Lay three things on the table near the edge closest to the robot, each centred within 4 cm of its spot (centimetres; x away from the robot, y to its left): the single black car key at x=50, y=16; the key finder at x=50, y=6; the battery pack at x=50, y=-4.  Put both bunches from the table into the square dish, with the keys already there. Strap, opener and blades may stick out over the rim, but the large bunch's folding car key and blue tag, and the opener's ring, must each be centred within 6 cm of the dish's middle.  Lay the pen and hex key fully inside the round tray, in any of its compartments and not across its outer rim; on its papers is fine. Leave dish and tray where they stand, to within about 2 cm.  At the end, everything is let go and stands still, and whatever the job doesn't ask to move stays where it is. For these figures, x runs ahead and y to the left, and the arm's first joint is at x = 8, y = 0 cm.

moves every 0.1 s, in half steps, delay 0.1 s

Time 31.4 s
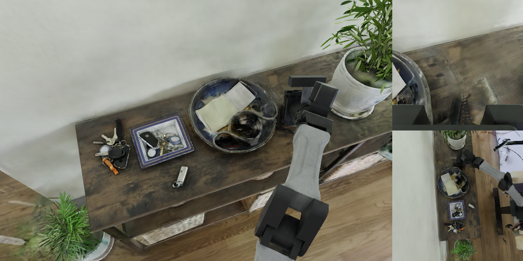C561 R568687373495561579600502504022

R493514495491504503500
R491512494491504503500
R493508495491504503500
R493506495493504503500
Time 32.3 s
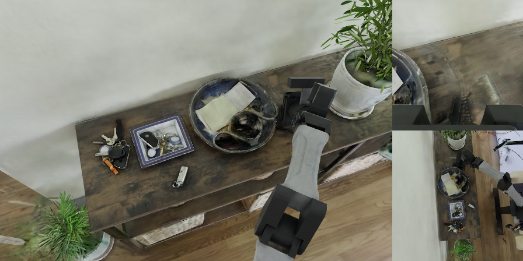C561 R568690373495562578600503504022

R496498497
R500496498
R502496500
hold
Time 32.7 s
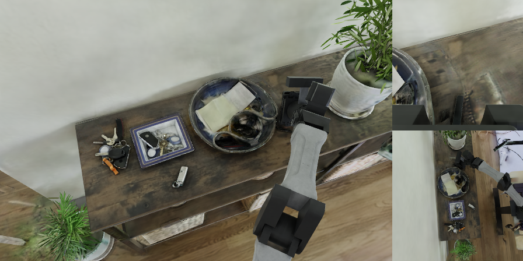C561 R567690373496564577600504502022

hold
R502500502
R500504500
R500504500
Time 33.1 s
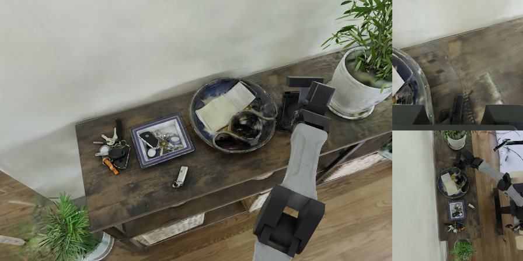C561 R567690373496564577600504502022

R500504500
R500504500500500500478
R500504500500500500478
R500506500500500500492
R500504500500498500493
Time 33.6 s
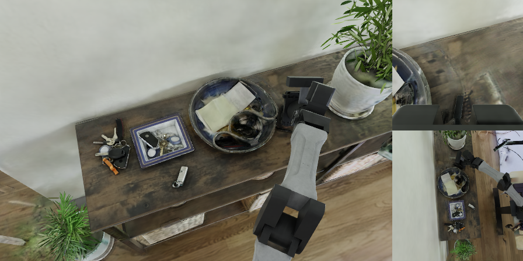C561 R567690373496564577600504502007

R500504500500498500493
R500504500500498500493
R500504500
R500504500
R500504500
R502504500
R502504500
R502504500
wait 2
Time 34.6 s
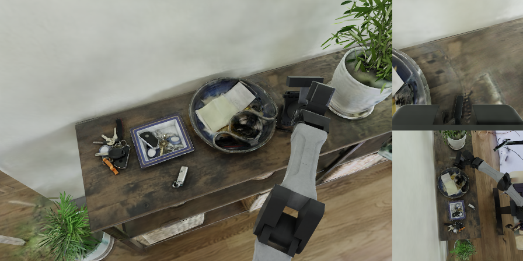C561 R567690373496564577600504502007

R500504498
R501504496
R501504496
R500504498
R498504498
R498504498
R498504498
R498504498
R498504498
R498504498
R498504498
R498504498
R498504498
R498504498
R498504498
R498504498
R498504498
R500468498504500499493
R500430500511500496493
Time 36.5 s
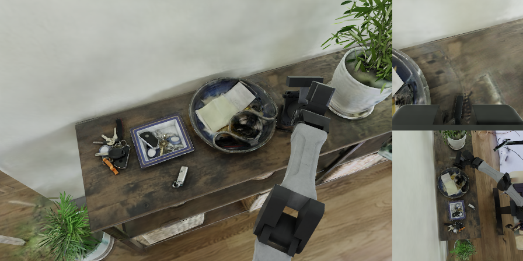C561 R567690373496564577600503502007

R500406500513502494493
R500380500518502493493
R505344507524502490493
R508346512524502490493
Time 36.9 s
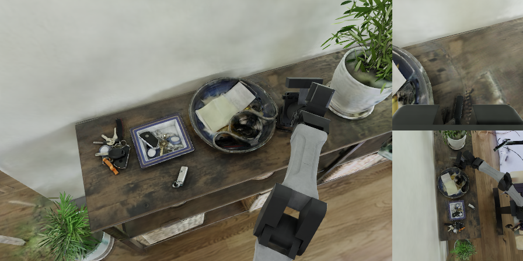C561 R566689372496564576600504503007

R509350518526502490493
R509326518531502487493
R507330518531502487493
R509332518531502487493
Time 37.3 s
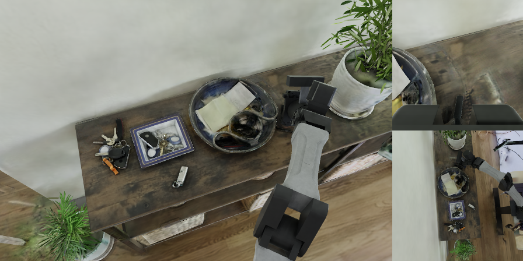C561 R566686371496564577600503503007

R509344516528502489493
R509342516528502489493
R507356516526502490493
R507358516526502490493
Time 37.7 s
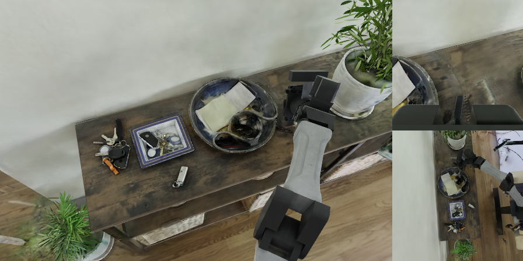C561 R566680372497561579600502503007

R507338516529502487493
R505344515528502489493
R507346516528502489493
R508350514528502489493
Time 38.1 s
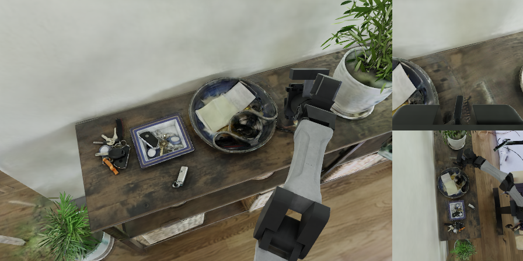C561 R567679372497560580600501503007

R508354512526502488493
R506354513526502488493
R506356513526502488493
R508362512526502490493
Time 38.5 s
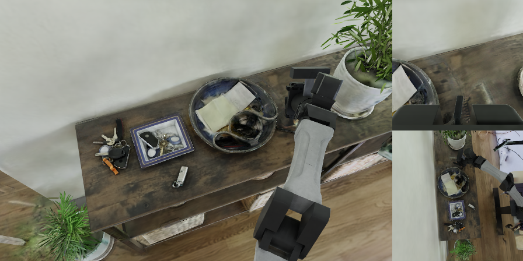C561 R567676373497559581600501503007

R507386507522502492493
R503428505513502494493
R502478502
R502520502
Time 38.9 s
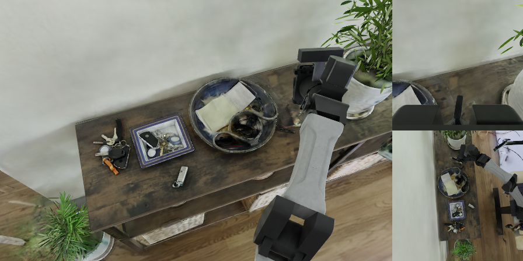C561 R567656374500549587600495502007

R502540500493500503493
R500540500493500505493
R500540500493500503493
R500540500493500503493
R500538500493500503493
R502532502
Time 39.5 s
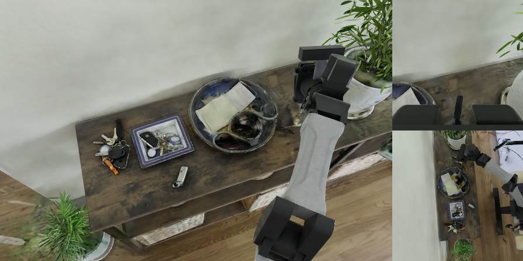C561 R567656374501549587600495502007

R500528502
R500522502
R500510502
hold
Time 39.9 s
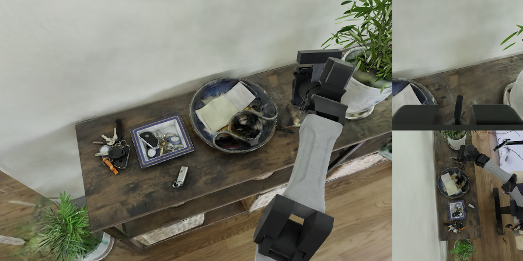C561 R567660374500551586600496503007

hold
R502496500
R502496500
R500496500
R474494508502498500493
R447492515
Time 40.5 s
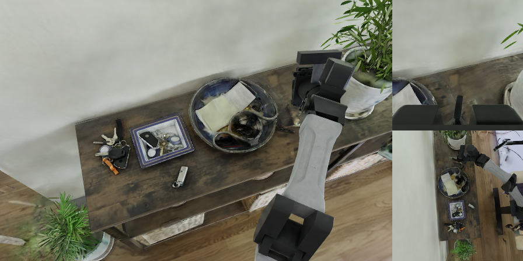C561 R567660374500551586600496503007

R421498520500494502493
R400494523500492502493
R398482526504492503493
R428480518
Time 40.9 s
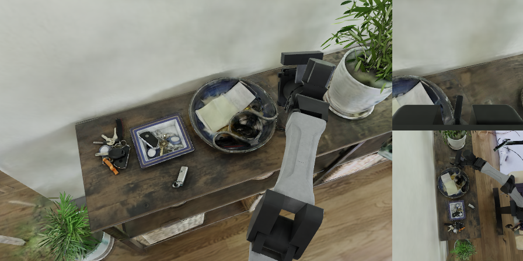C561 R556666377495554584600498507007

R438472515504498501493
R440464518506500499493
R429466520506500499493
R444466518507500497493
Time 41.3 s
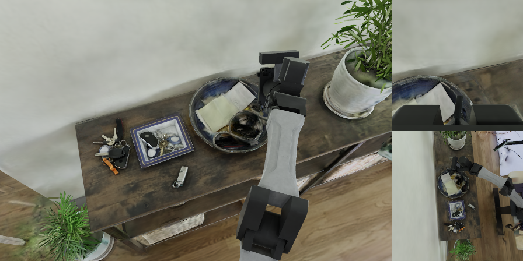C561 R544668379491556583600501510006

R433478521506496499493
R429492522504496501493
R439498522
R454518518500500500493
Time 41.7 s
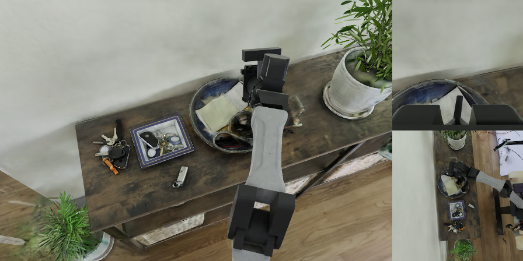C561 R533669382488556582599502513006

R471530515496500499494
R486534512494502501493
R497522508496504499493
R498516498494504499494
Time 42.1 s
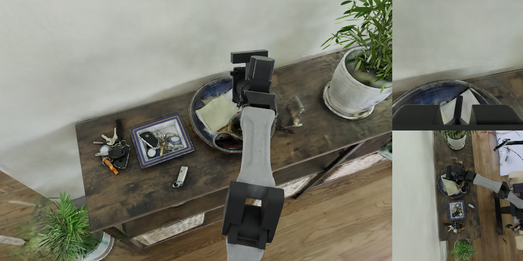C561 R528675384487557581599502514006

R497510495494502499493
R495512495494502501494
R495516495494502501494
R495518493492502501494
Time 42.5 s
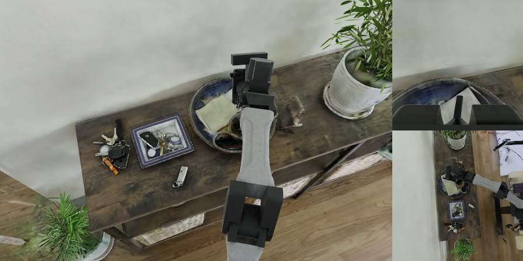C561 R528677385488558580599503513006

R495516493492500501494
R495514493494500499494
R495512493494500499494
R495508493
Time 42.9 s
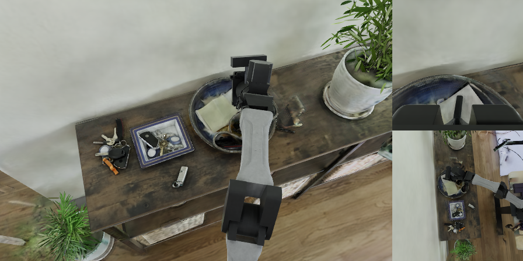C561 R528680385488560579599503513006

R493508493
R493508493
R495508493
R495508493
R495508493
R493508493
R495508493
R495508493
R497506493
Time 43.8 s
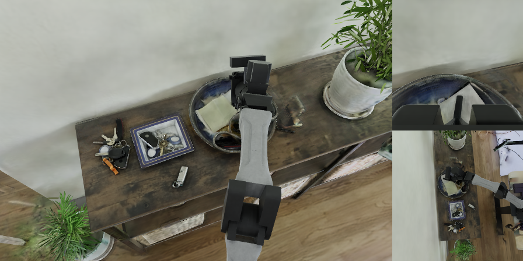C561 R527680384488560579599503513006

R501504496
hold
R502496500
R502494502
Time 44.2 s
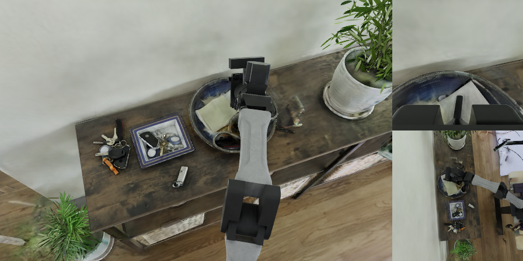C561 R527682383488562578599503513006

R502494502
R502494502
R502494502
R502494502
R502494502
R502494502
R502494502
R502494502
R502494502
R502494502
R502494502
R502494502
R502494502502500500515
R502494502502500500515
R502494502502500500514
R500494502
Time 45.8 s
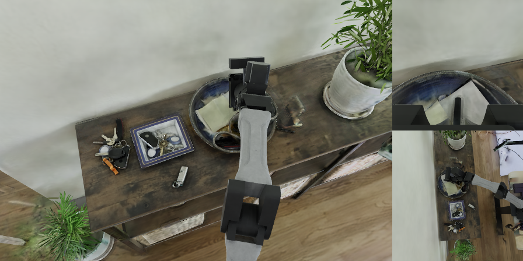C561 R527682383488562578599504513023

R500494502
R500494502
R500494502
R500466502506500499500
R500436502511500498500
R500396502519500497500
R502356502525500496500
R516330489527504497500
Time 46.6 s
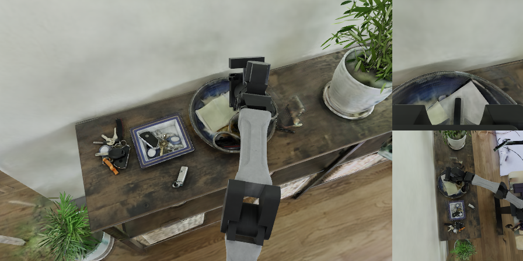C561 R527680383488561578599503513021

R516354489523504496500
R525368476517508497500
R547424462504514499500
R569472443492520501500
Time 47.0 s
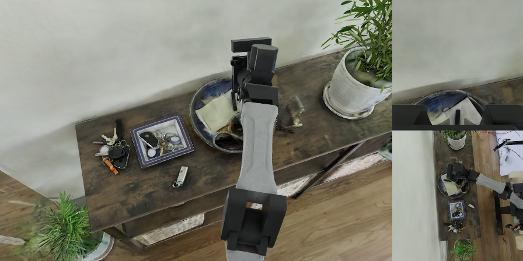C561 R527659383489552585599500513021

R588502430484524501500
R573500446487520502500
R568496447487520502500
R559494441486520501500
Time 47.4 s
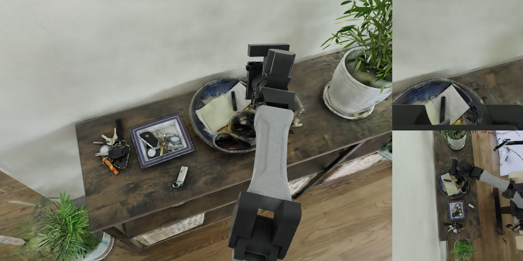C561 R538661376496557582600501504021

R561500430481520503500
R552494438483518503500
R560498436483520503500
R563502430481522503500
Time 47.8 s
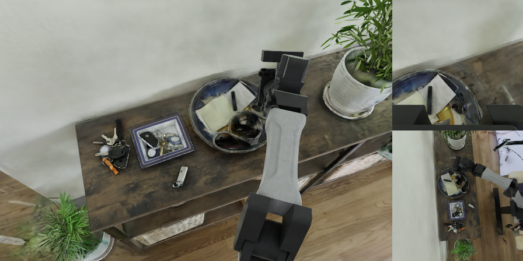C561 R547664370502563578600501496021

R567508421479522502500
R552500434483518503500
R548506437483518503500
R540510444484518501500
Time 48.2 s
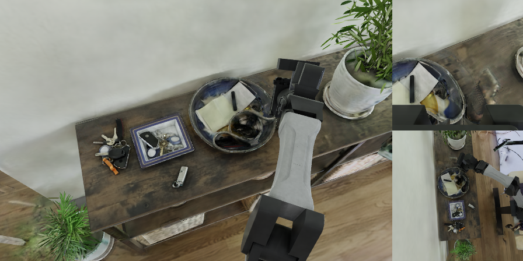C561 R556667363508569572599502487021

R534516445483516503500
R527512452486514501500
R526514456487514502500
R523514459489514502500
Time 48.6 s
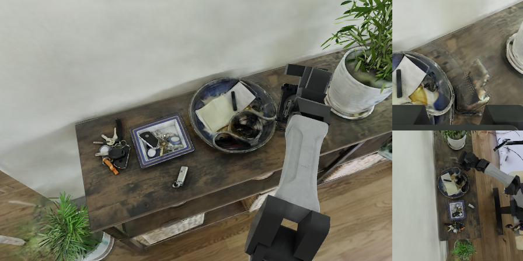C561 R560671359512573567598501482021

R519514463489512502500
R518508467491510503500
R517504471494510501500
R515508470493510503500
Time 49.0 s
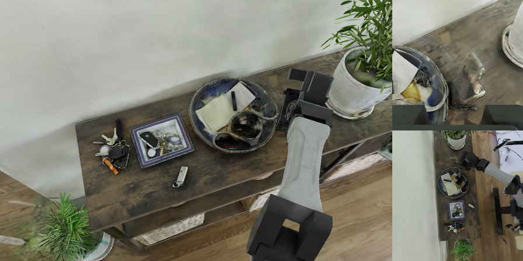C561 R562674356514575565598501478021

R515512470491510503500
R514504476494508501500
R514504476494508501500
R512508476494508501500
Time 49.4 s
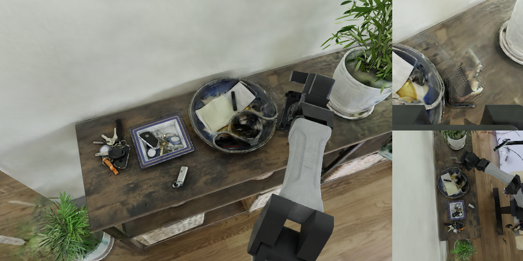C561 R564675355515576563597501477021

R512508476494508501500
R510508477494508501500
R510506477496506501500
R508506479495506503500
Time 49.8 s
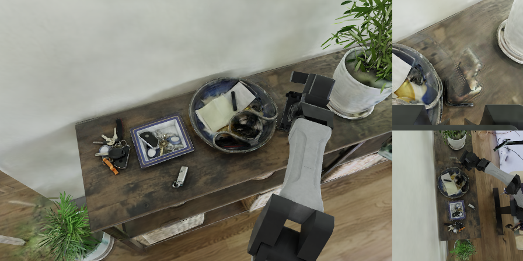C561 R564675355516576562597500475021

R508504479495506503500
R509498483498506502500
R507498483
R504494487
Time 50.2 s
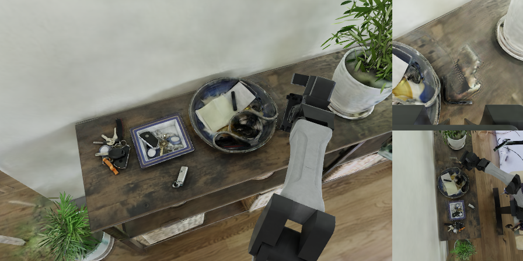C561 R565677353516578561597501474021

R501484494
R500476502
R498478502
R498488502
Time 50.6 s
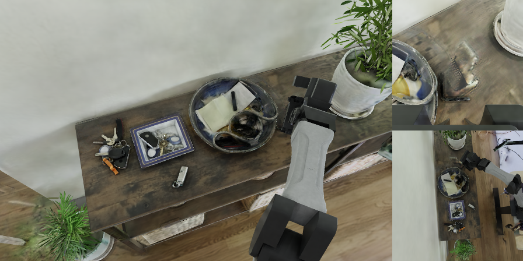C561 R565677352517578560596501473021

hold
R498508502
R498510500
R498510500
R498508500
R498508500
R498508500
R498508500
R498508502
R498508502
R498508502
R500508502
R500508502
R503518515
R509528530500498498500
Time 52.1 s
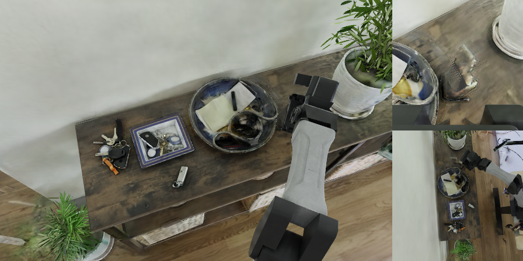C561 R565675352517577561596501472021

R514542547502496498500
R515554551
R510548536
R505546527498496500500
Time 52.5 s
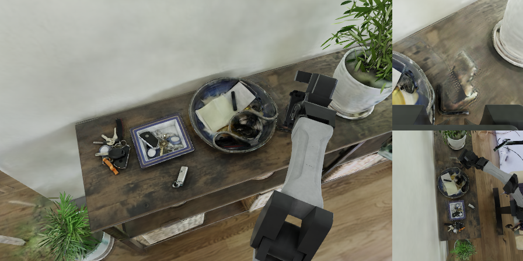C561 R568679358518576563596500472021

R502540521
R504534525502494498500
R502534523
R499536516498494500500
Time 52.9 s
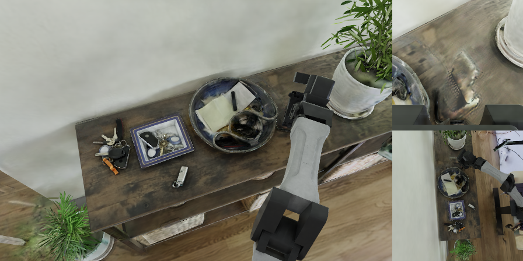C561 R569684361517576562596500472021

R499528518
R500524514
R495528507496494501500
R495526507496494501500
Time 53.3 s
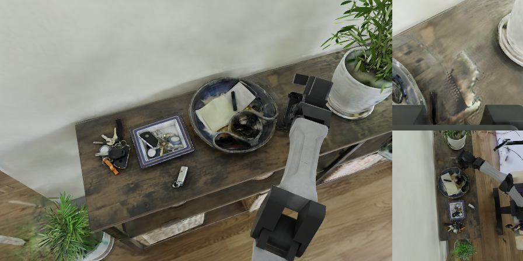C561 R570686362517576562596500472021

R495530505496494501500
R492534501494494501500
R492534499494494501500
R492536501496494501500
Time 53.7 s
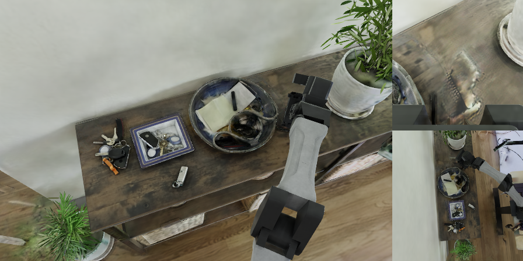C561 R570687363517577562596500472021

R494534501496494501500
R494532501496494501500
R494532501496494501500
R494532501496494501500
R494532501496494501500
R493528503
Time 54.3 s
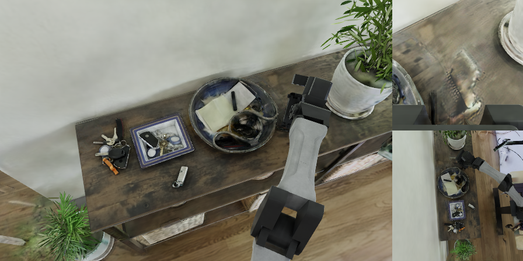C561 R570688362517577561596500473021

R493518503
R495502505
R495494505
R495494505
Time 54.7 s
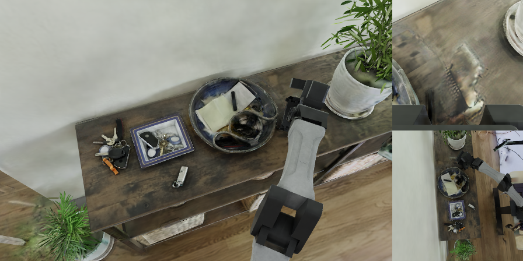C561 R570692362516579559597500474021

R497486504
R500476500506500499500
R501476496
R501476492
R504476489
R505474485
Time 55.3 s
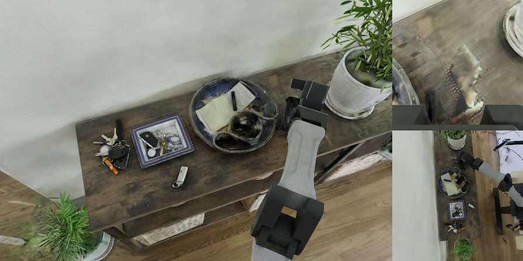C561 R570692362517578561597499474021

R508474479
R509474473
R508474469
R509474463
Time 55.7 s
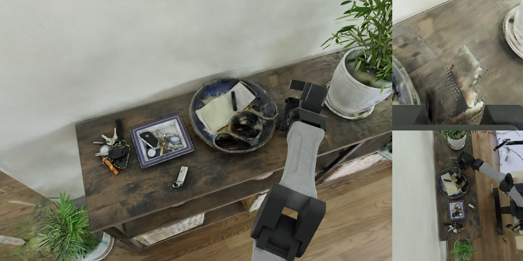C561 R570692362517577562597499475021

R511474459
R516474456
R520474455
R524474456
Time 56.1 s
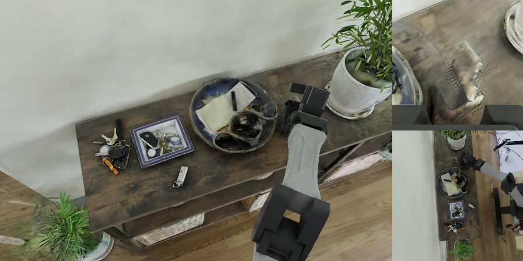C561 R569692359515577562597500476021

R526468454
R528460456500504498500
R523438463507504495500
R519414473511504494500
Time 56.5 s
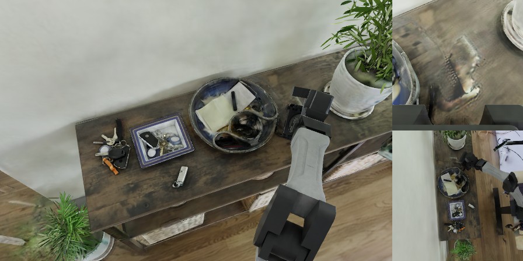C561 R570692355514577562597500477021

R501410484519498493500
R491408496525492494500
R488414500527492495500
R488424510527492495500
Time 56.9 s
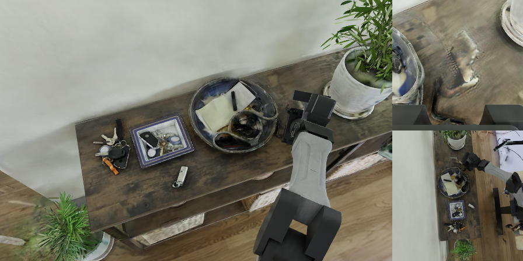C561 R568689351513577562598501479021

R489432514527492495500
R492438513525492496500
R496438511523494496500
R496434511521494496500
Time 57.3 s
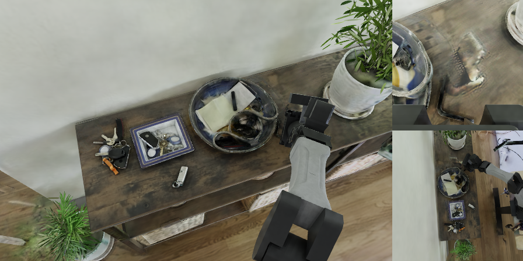C561 R566690351510575566598502483021

R494432511521494494500
R494430511521496494500
R494434511519496495500
R494436511519496495500
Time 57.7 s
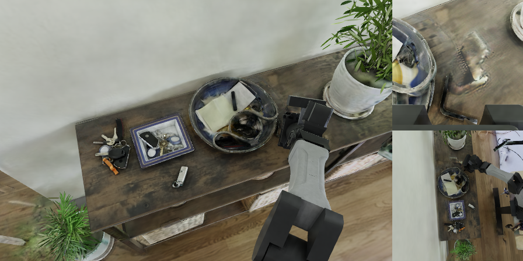C561 R565690350508573567599503485021

R494436511519498495500
R494438509517498495500
R496434509517498495500
R500430512517500495500
